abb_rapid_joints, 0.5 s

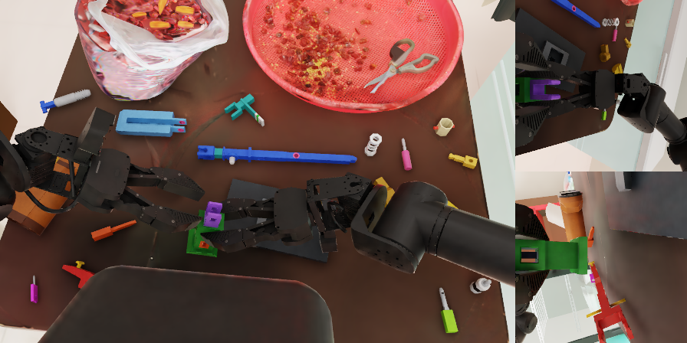R joints -55 -52 89 -105 122 0 -33, 314 58 112, -13 96 -25, -98 -8 21, 34. L joints -13 65 -22 -126 49 35 -51, 326 80 170, -2 -87 -50, -98 -9 20, 45. Camera 73 -45 819, 45 4 -89, 9 -100 0
T_ROB_R: MoveAbsJ [-55.3,-52.0,89.3,-105.4,121.6,0.0,-32.8], vmax, fine, tool0;
T_ROB_R: g_MoveTo 33.9;
T_ROB_L: MoveAbsJ [-13.1,65.5,-21.6,-126.5,49.1,34.5,-50.7], vmax, fine, tool0;
T_ROB_L: g_MoveTo 45.4;

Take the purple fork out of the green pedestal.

T_ROB_R: g_MoveTo 21.8;
T_ROB_L: MoveAbsJ [-13.9,62.8,-23.8,-126.9,47.3,35.8,-49.2], vmax, fine, tool0;
T_ROB_L: g_MoveTo 45.9;
